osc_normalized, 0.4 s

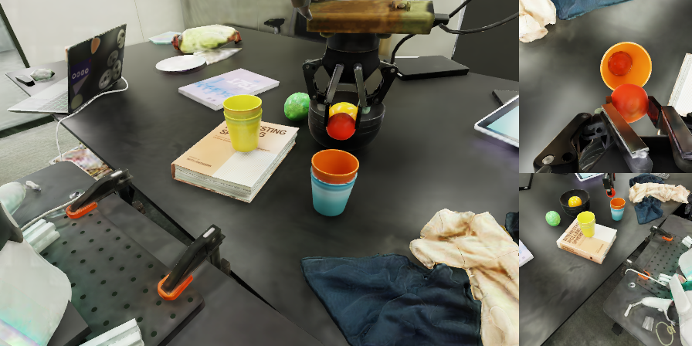R 495 -116 162, -6 -3 -100, -44 90 -1, 46. Camera 53 -320 401, 60 53 -59, 65 -76 -2

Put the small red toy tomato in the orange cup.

[-0.126, -0.091, -0.196, 0.031, -0.037, -0.174, 0.86]
